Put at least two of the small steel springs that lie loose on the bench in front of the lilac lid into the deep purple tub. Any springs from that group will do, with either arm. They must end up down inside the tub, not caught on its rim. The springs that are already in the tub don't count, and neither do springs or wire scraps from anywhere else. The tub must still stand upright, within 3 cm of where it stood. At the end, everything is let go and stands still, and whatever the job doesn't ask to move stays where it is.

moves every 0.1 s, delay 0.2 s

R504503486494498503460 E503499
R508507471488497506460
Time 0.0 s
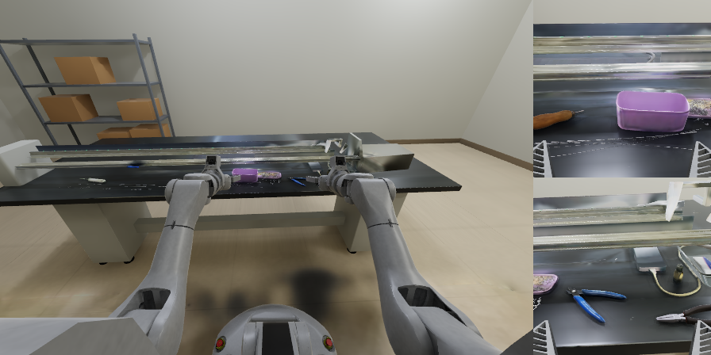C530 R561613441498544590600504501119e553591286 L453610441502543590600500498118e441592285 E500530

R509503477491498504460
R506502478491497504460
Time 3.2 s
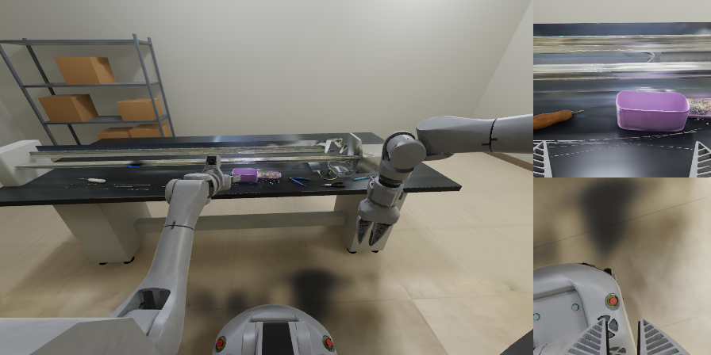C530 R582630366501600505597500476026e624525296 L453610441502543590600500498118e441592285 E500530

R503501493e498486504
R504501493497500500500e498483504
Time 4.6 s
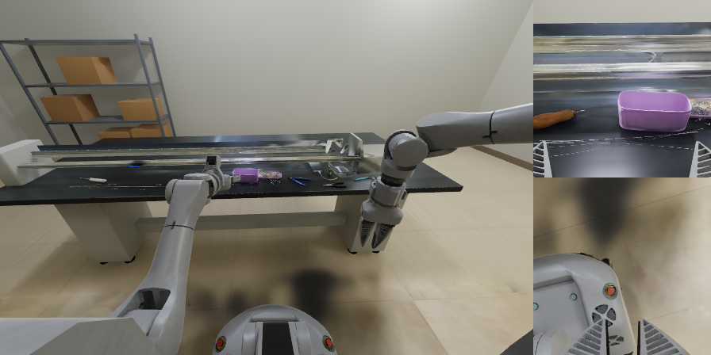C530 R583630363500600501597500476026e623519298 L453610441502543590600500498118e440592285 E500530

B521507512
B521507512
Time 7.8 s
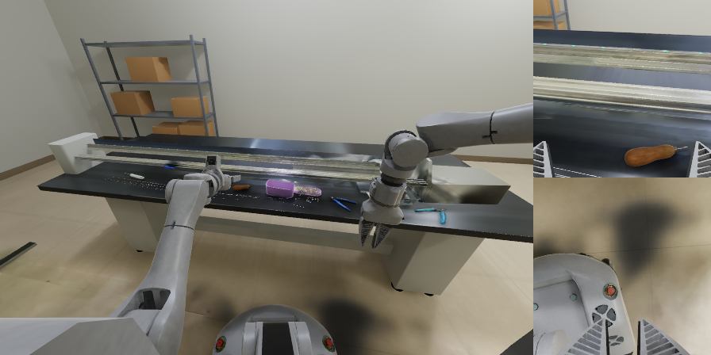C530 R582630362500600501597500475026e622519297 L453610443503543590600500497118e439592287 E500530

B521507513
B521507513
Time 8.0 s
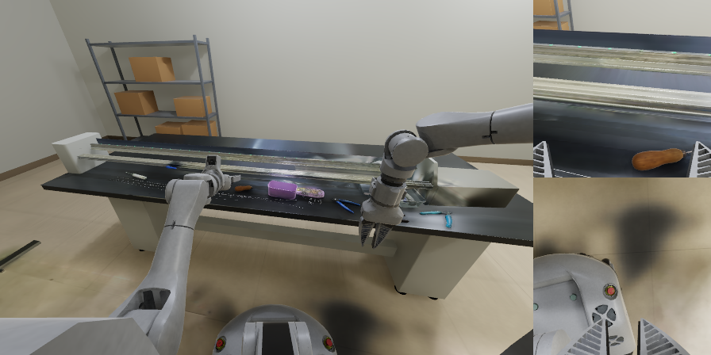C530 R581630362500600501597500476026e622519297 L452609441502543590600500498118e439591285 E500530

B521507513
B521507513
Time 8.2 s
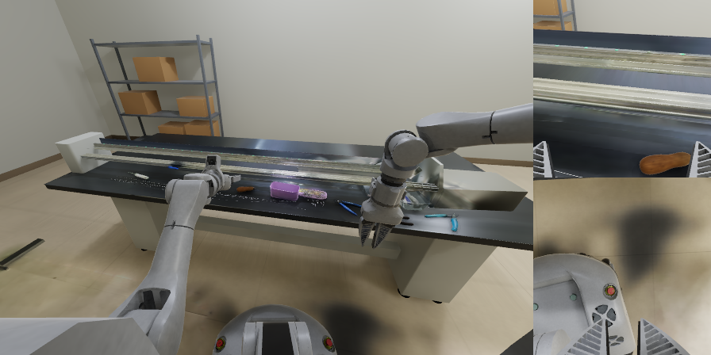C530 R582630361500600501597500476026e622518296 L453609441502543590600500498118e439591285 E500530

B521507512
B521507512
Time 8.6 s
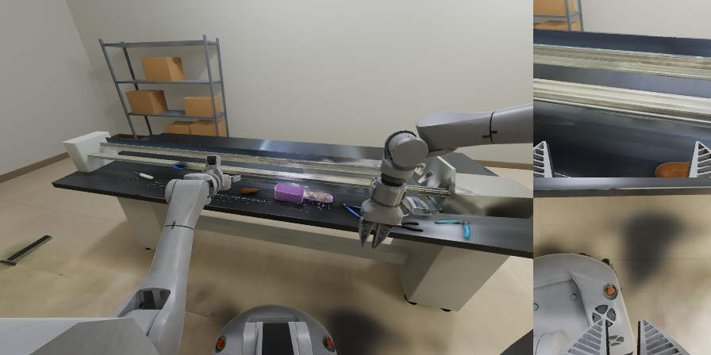C530 R584632361500600501597500476026e624520296 L454611440502543590600500498118e442593284 E500530

B521507513
B521507513
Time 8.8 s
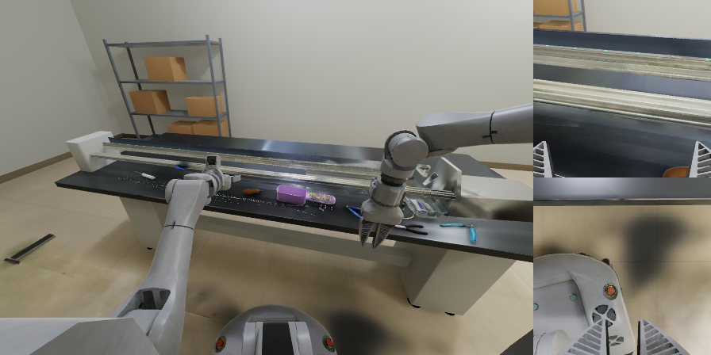C530 R583633362500600501597500477026e624521298 L452612440501543590600500499118e441594284 E500530

B522507513
B522507513
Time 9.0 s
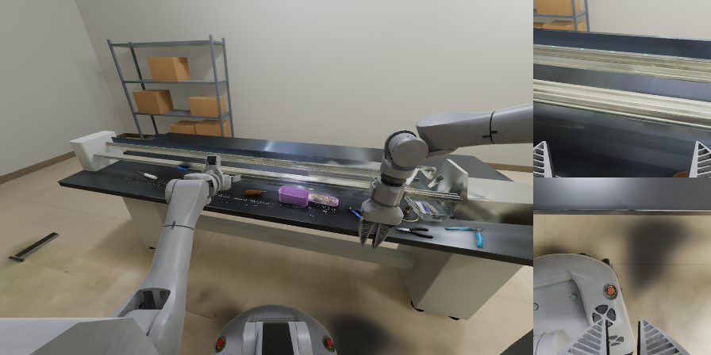C530 R579632360500600501597500476026e619520295 L449611439502543590600500498118e436593283 E500530

B522507513
B521507513
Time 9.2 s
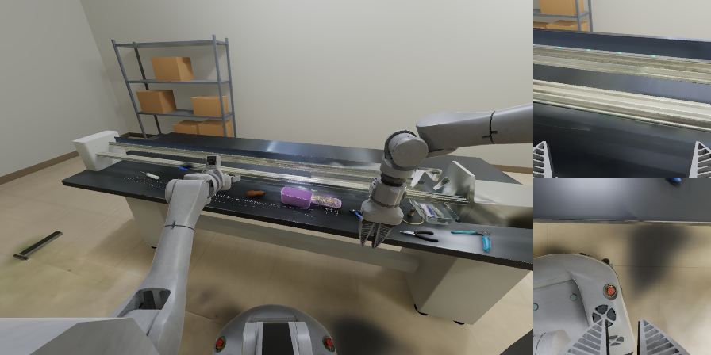C530 R579632362500600501597500476026e620520297 L450611441502543590600500498118e437593285 E500530

B521507512
B521507512
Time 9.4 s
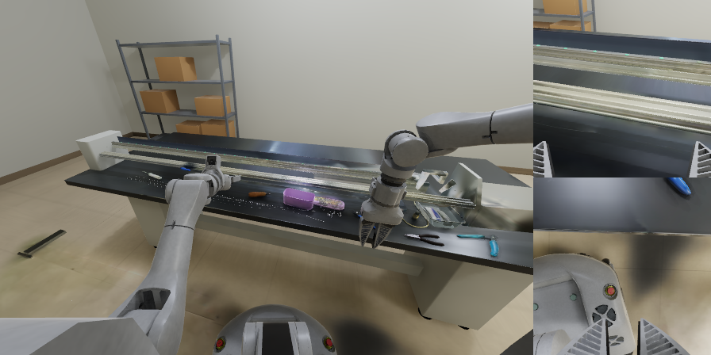C530 R579629365500600501597500476026e620518300 L449609443501543590600500498118e437591287 E500530

B521507512
B521507513
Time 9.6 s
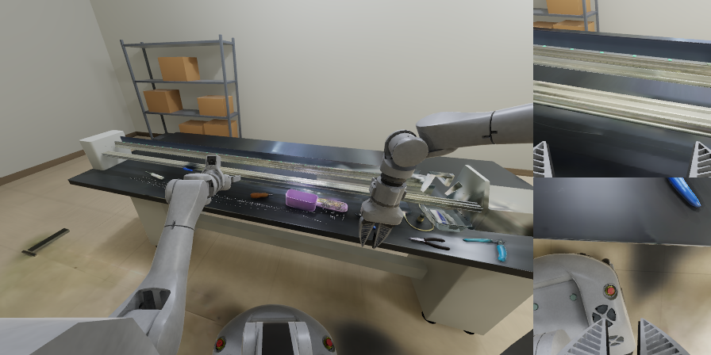C530 R580632360500600501597500475026e621521295 L451611440502543590600500498118e438593284 E500530

B521507513
B521507513
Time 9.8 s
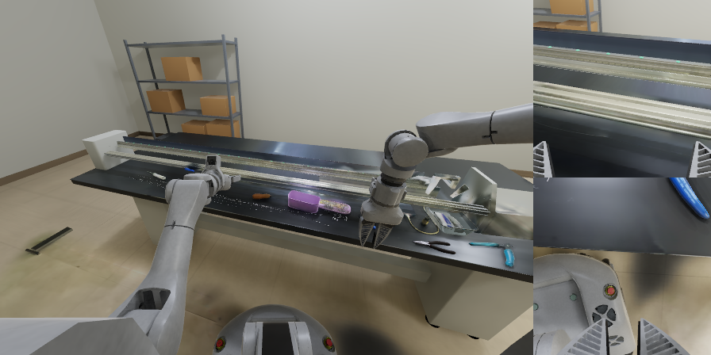C531 R584634363500600501597500476026e625523298 L454613441502543590600500498118e442595285 E500530

B521507513
B522507513
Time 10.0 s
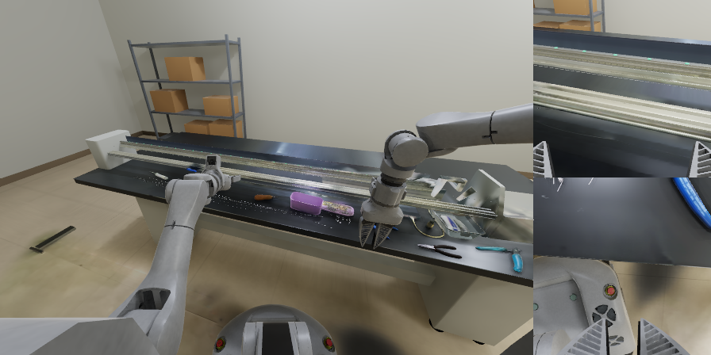C530 R581630363500600501597500477026e622519298 L451610441501543590600500499118e440592285 E500530

B522506513
B522506513
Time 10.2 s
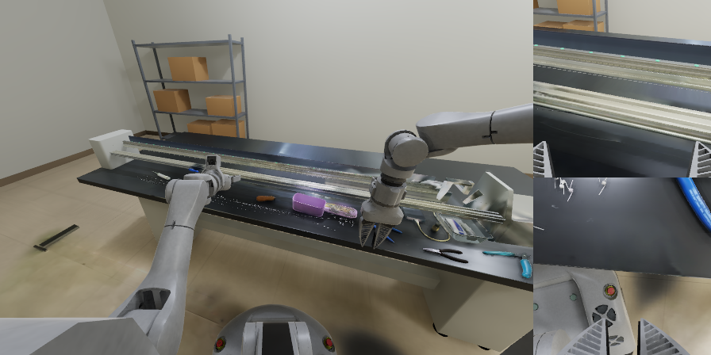C530 R580633363500600501597500476026e620522298 L450613442502543590600500498118e437595286 E500530

B522506512
B521507512
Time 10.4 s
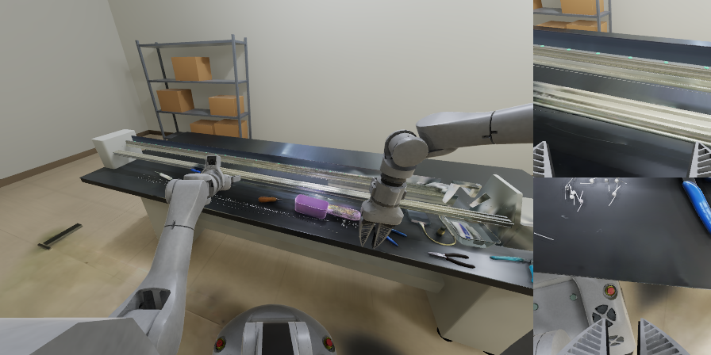C530 R580633363500600501597500476026e620522298 L450613442502543590600500498118e437595286 E500530

B521507512
B521507513
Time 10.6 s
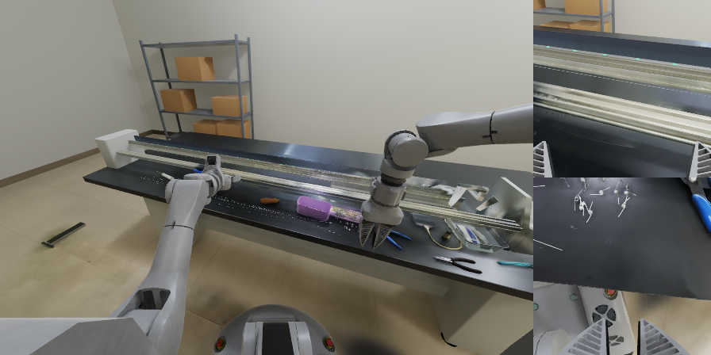C530 R581631362500600501597500477026e623520297 L451611439501543590600500499118e440593283 E500530

B521507513
B521507513
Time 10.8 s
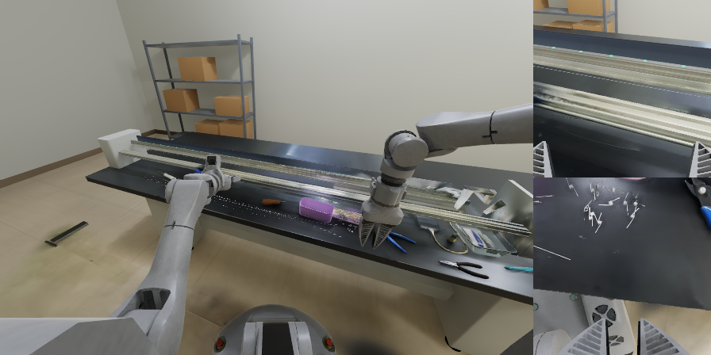C530 R582631362500600501597500476026e623519297 L452610441502543590600500498118e440592285 E500530

B521507513
B521507513
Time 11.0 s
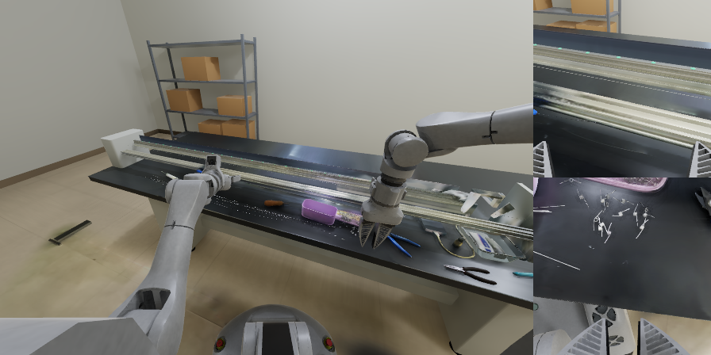C530 R583630363500600501597500476026e624518298 L454609442502543590600500498118e441591286 E500530

B522506513
B522506512
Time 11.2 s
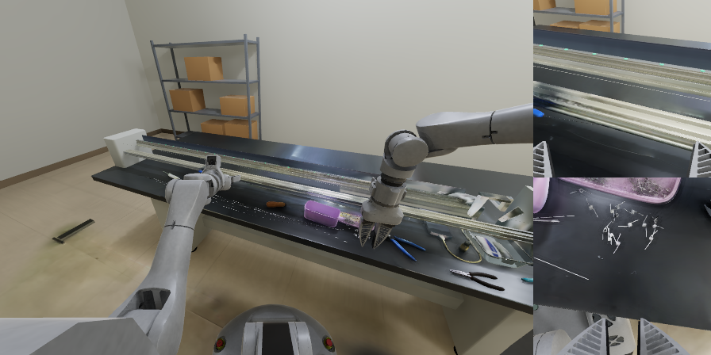C531 R581633361500600501597500477026e623521296 L451612439501543590600500499118e440594283 E500530

B522506512
B522507513
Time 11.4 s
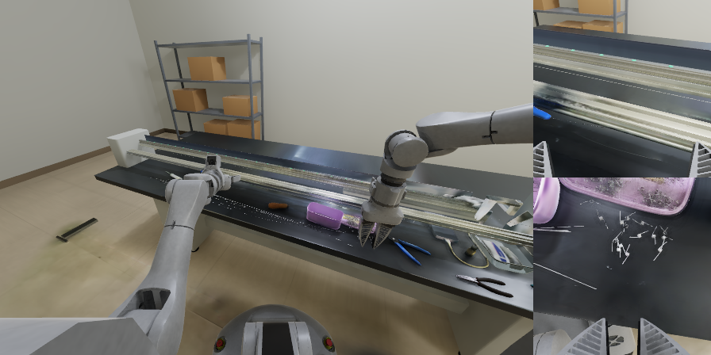C531 R581633363500600501597500476026e622522298 L451613441501543590600500499118e439595285 E500530

B521507513
B521507513
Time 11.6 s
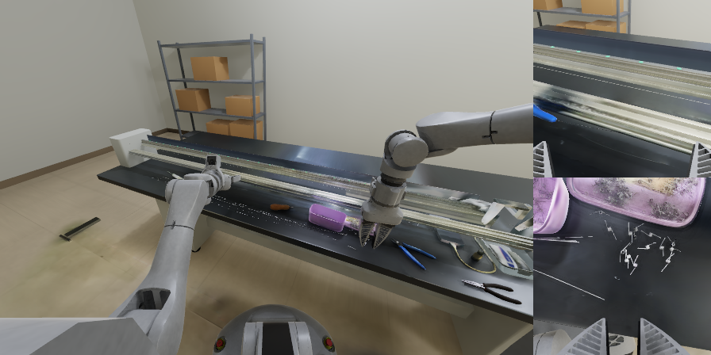C530 R583632362500600501597500477026e625520297 L453611440501543590600500499118e442593284 E500530

B521507513
B521506512
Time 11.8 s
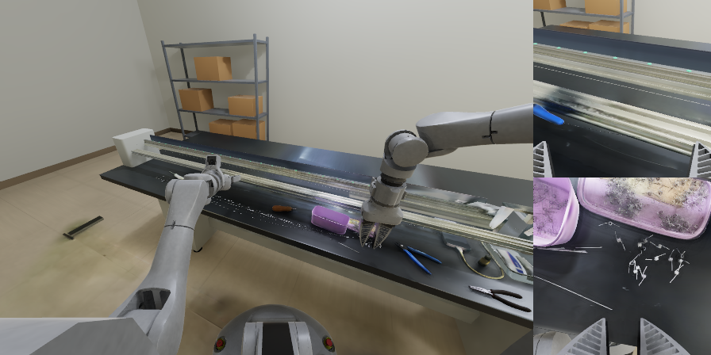C530 R578634360500600501597500475026e617522294 L449613440503543590600500497118e434595284 E500530

B517505509
B512503505
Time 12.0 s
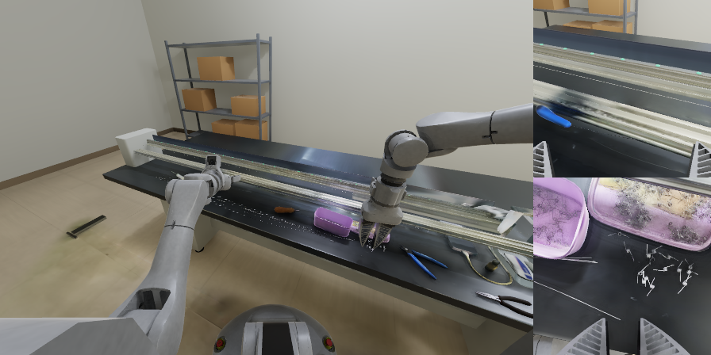C530 R582631362500600501597500475026e622520296 L453611442502543590600500497118e439593286 E500530

B507502502
hold
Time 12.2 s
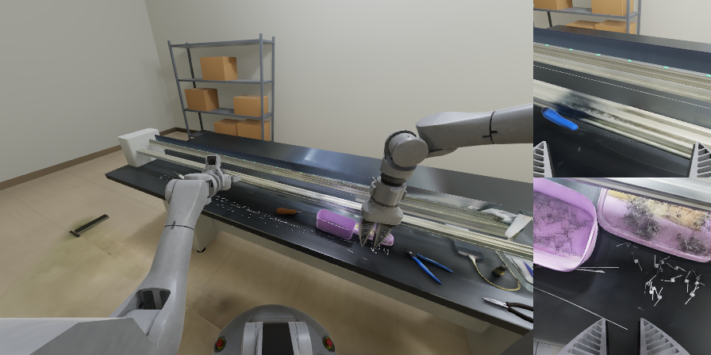C530 R584628364500600501597500476026e625516299 L455607442502543590600500498118e442589286 E500530

hold
hold
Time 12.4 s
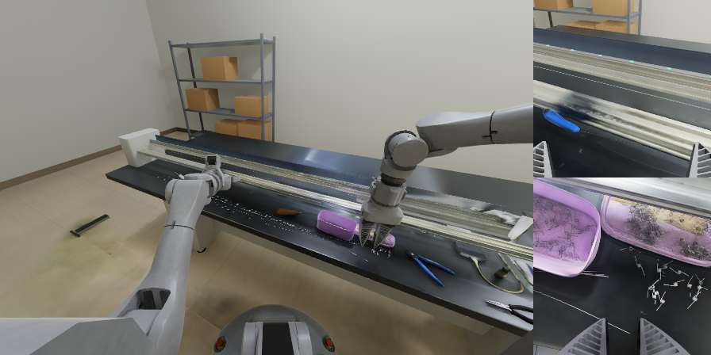C530 R582630362500600501597500476026e623519297 L453610441502543590600500498118e440592285 E500530

hold
R508502511499498500490
R515503521499495500490
R512504515499495500495
